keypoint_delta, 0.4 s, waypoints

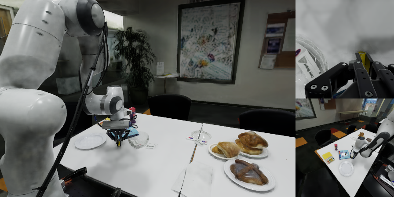R -182 512 817, 0 100 0, -100 0 2, 14. Camera 529, -1 28 96, 100 3 0

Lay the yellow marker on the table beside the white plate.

R499497474486500501514500500
